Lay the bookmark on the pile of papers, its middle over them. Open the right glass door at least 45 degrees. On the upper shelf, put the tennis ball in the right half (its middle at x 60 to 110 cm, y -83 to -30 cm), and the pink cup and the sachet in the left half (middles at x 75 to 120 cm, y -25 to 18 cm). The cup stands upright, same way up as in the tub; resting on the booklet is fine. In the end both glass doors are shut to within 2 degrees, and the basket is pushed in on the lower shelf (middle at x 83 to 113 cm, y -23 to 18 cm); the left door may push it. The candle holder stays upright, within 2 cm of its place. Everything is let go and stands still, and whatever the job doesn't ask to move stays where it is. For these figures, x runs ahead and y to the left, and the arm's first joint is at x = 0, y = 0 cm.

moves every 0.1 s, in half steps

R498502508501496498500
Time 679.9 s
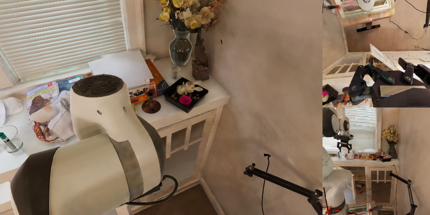C547 R468634297487599493412485455088e543572201

R498504517504494497500
R494510542508484493500
R490514567515476490500
R486518587519468485500
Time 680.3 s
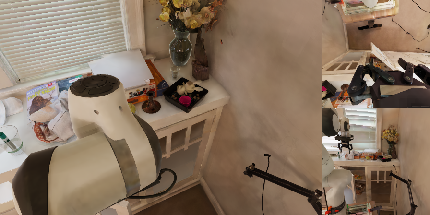C547 R468636301490599496415489449088e541571204

R481520601520464483500
R483516588517470484500
R481514592519468485500
R481512596520466483500
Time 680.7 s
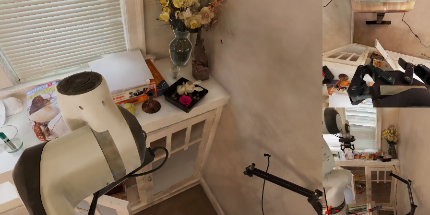C547 R466640314497600503424500435088e536569211

R485508585519470485500
R483510588519468485500
R482512594520466483500
R483510584519470485500
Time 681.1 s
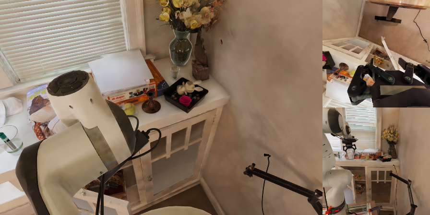C547 R464643325502599512435511425088e531569218

R483512588519468485500
R480512594520466483500
R483508584516470486500
R483510588519468485495
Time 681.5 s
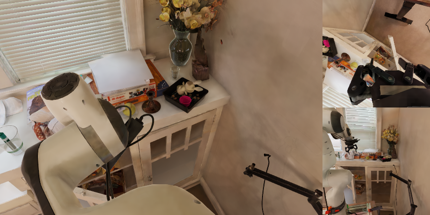C547 R462646336506597521448521417088e526569224

R483512597519466485495
R488508588518470487495
R488512593519470485500
R487512599520466483500
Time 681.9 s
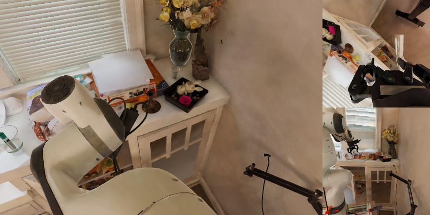C547 R460649348508595531463532413083e522569230

R488508588519470485500
R488510593519470485500
R487512599520466483500
R489508589518470487500
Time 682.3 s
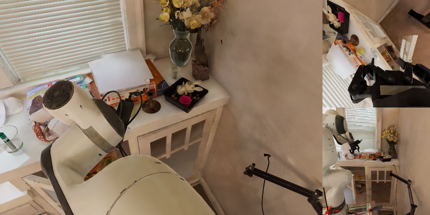C547 R457652359509591540479541411083e518570236

R489510594519470485500
R488512600522468484500
R489508589519470485500
R486510592519470485500
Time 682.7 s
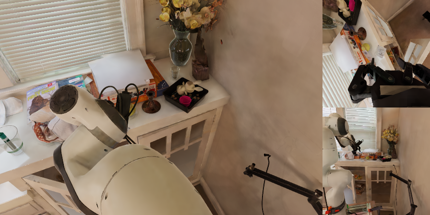C547 R456655371508587549495550413083e515572242

R486510592519470485500
R485508589518470487500
R490504567515478490500
R492500559512482490500
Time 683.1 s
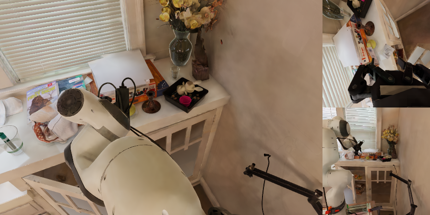C547 R454658381506583556509555417083e511575248

R493496553511484492500
R494494551511484492500
R495496549511486492500
R495498545510488494500
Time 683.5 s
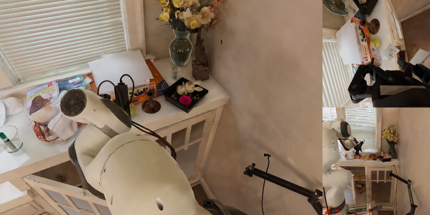C547 R453658386504581559516558420083e510576251

R495498540510488494500
R496496538509490496500
R497494537509490496500
R498494535509490496500
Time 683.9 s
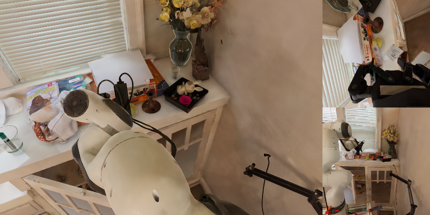C547 R452659389503579561520559422083e509577253

R499494529507492495500
R500492522506494497500
R499492520505496498500
R500490518505496498500
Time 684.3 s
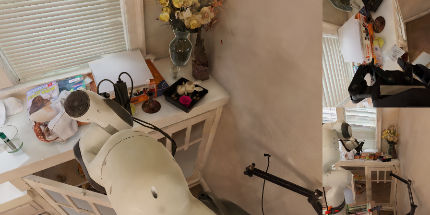C547 R452660390502579562522560423083e509578254

R501490516505498498500
R501490516
R501492512
R500496509
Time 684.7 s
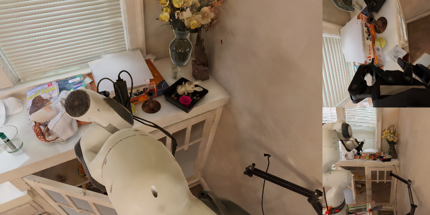C547 R452658392502578563523561424083e508578254

R500498504
hold
hold
hold
hold
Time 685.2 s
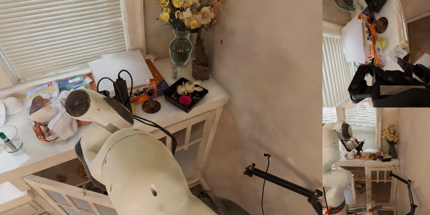C547 R452658392502577564523561425083e508579255

R496514507510490503489
R492526519517478507489
R493544521522470509485
R498556521524468510493
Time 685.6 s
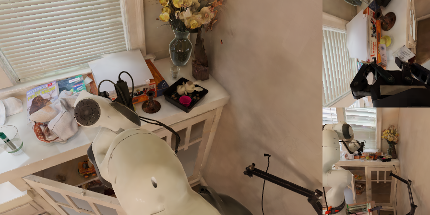C547 R450660397493570571530569435067e508580257

R497558519524468510488
R492554519524470510493
R486548522519474510491
R474540532519478508500
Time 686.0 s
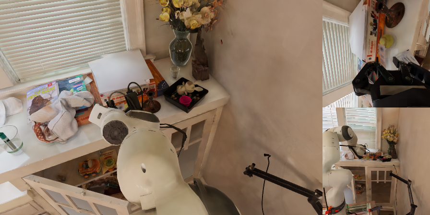C547 R452669399478561576535578447055e502585263

R463532544516482504500e368586528
R456526549515486501500e396582531
R458522550512492502500
R472512540509496500500
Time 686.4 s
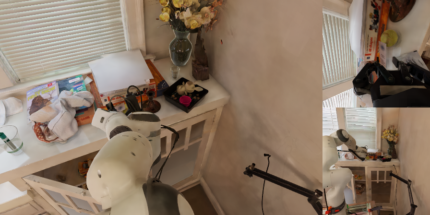C547 R448675403472557577537580454053e489594266

R486502536506498501500
R492494532
R495492531
R493496530
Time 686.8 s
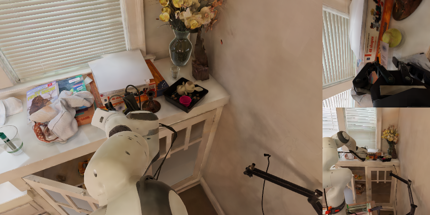C547 R446676407472556578539581455053e487598269

R492500528
R492502528
R494502524
R494498520
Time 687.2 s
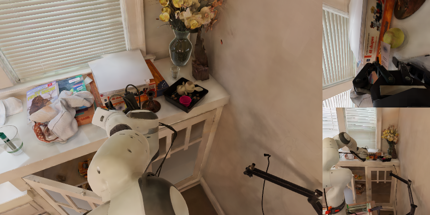C547 R446678409471556578539581456053e488600271

R497494514e512498506
R496492512
R499490511
R503488511
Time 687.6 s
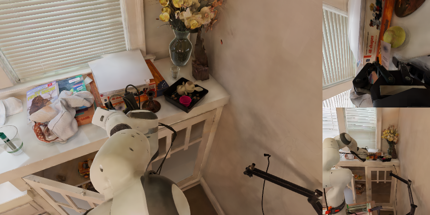C547 R445678410470556577538581456053e488601272

R504488509
R504490505
R503494499
R502496496
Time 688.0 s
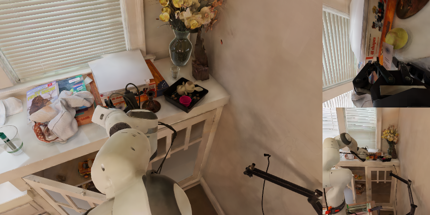C547 R445677411471555578537582456053e489601273

R503498495
R503502495
R503504495
R504504493
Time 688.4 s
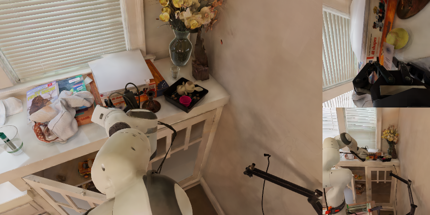C547 R445677411471555578537582456053e489600272

R503504495
R502502496
hold
hold
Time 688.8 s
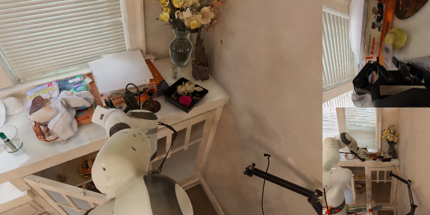C547 R445677411471555578537582456053e489600272

hold
hold
R500500500500500500460
R500500500500500500460
R500500500500500500460
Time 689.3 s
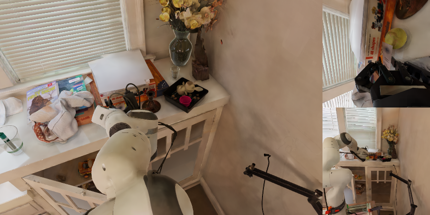C547 R445677411471555578537582456035e489600272

R500500500500500500460
R500500500500500500469
R500500500500500500479
R500500500500500500488
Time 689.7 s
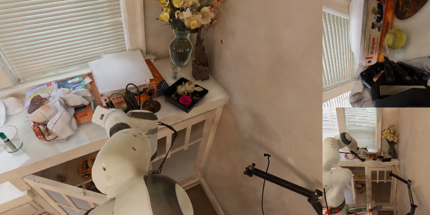C547 R446677411471555578537582456002e489600272

hold
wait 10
R498494499
R500484496
R504460493
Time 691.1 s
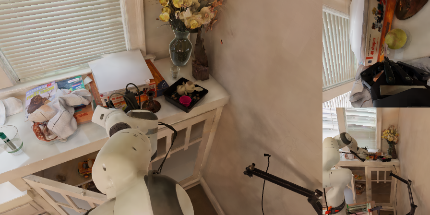C547 R446677411471556578537582456002e490599272

R508436489
R515406492493498510498
R519410499493498514498
R521406504492496516498e681450516
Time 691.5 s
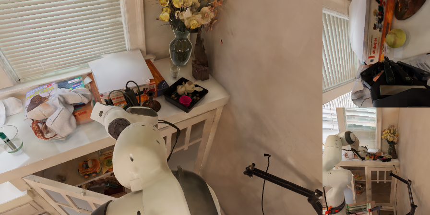C547 R446673409471558576535581452002e501594273

R521396504493494514498e673458507
R521394504490492515498e667470504
R523386503489492517498e658476497
R526382502483490520498e659488498
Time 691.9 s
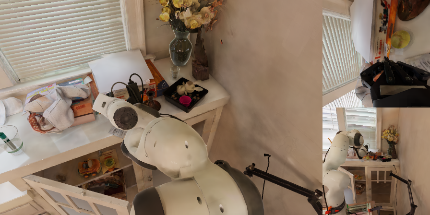C547 R446665411466559573530580449002e518592276

R529394501483490520498e636492494
R534390504478488525498e642508500
R537388511473488531498e643526507
R535416516479490527498e611530513
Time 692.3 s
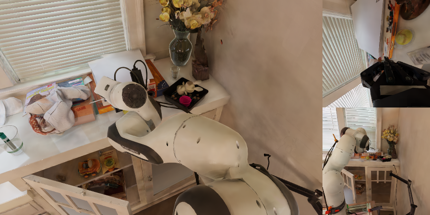C547 R447652409458564565526577441002e534591275

R532444521489492521498e578530516
R526472527496496516498
R518494525499498511498
R514500525498500508498
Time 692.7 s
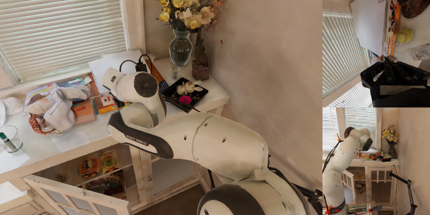C547 R449647408452563561523576439002e541592275

R518494525
R522490527
R521490525
R517494516
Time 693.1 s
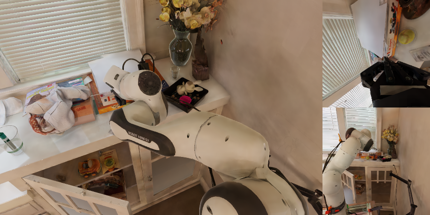C547 R450646411451562561521576439002e542594276

R508498506
hold
hold
hold
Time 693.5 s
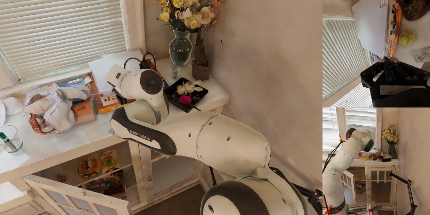C547 R451646412451562561521576439002e543595277

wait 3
R503502511
R504502522
R509500552
R508500579
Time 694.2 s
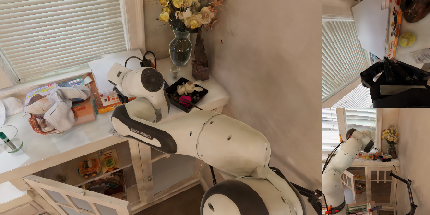C547 R453646415452563561522576438002e543596278

R503502581
R498508589
R496512590
R494514589
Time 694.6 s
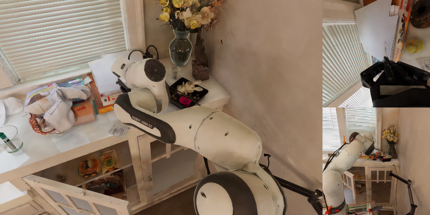C547 R454646425451563560522576438002e541603285

R494512580
R492516568
R489520555
R489520546
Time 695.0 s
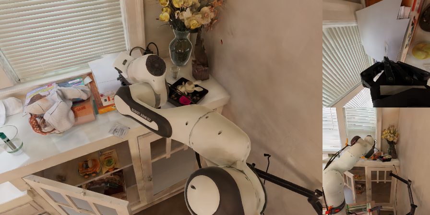C547 R453648433450563560521576438002e537611290

R489520537
R491518534
R493516530
R493516530
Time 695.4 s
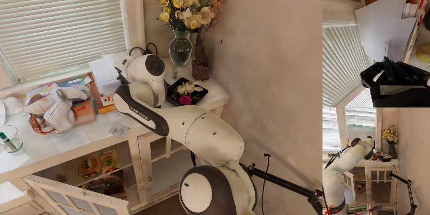C547 R452650436450562560521576438002e534615293

R494518529
R496514525
R497512519
R499508515
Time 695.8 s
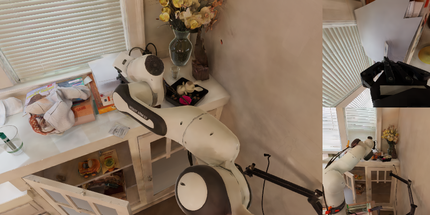C547 R451651438450562560520576438002e533617294

R501508512
R501508512
R502508510
R500506509
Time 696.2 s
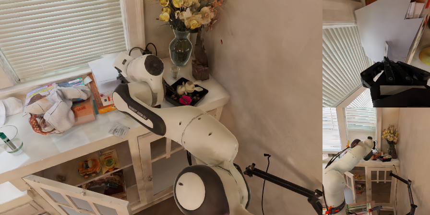C547 R451652439450562560521576439002e532617294

R499504506
R500502504
hold
hold
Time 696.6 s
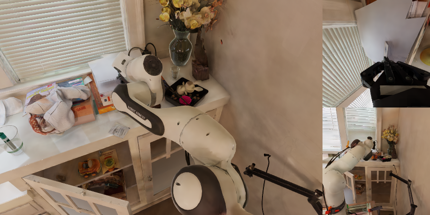C547 R451652440451562561521576439002e531618294

hold
hold
hold
hold
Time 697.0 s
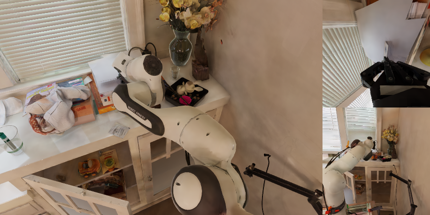C547 R451652440451562561521576439002e531618294

R501500498500502500524
R501500498500502500524
R501500498500502500521
R501500498500502500512
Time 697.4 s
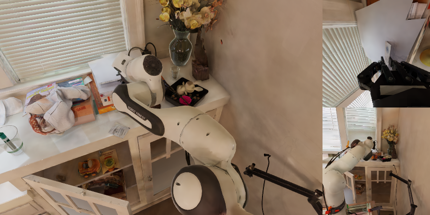C547 R451652440451562561522576439024e531618294

hold
hold
hold
hold
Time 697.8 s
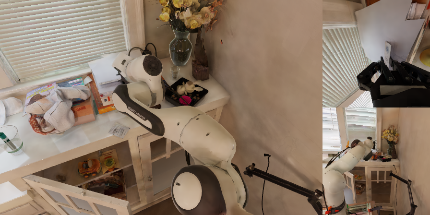C547 R451652440452563561521576439025e531618294

hold
hold
hold
hold
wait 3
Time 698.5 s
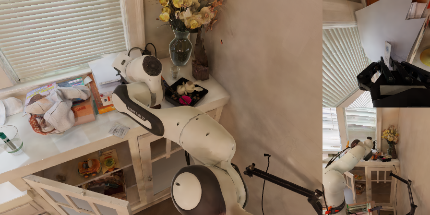C547 R451652440452562562521576439025e531618294

hold
hold
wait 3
R505496496
R507492490
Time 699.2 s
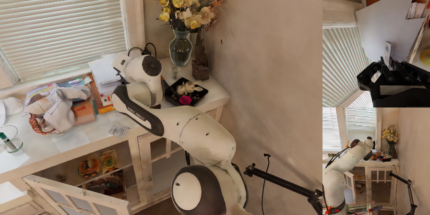C547 R451652439452562562521577439025e531617294

R516480479
R524470467
R530464448495502502500
R531464433489506503500
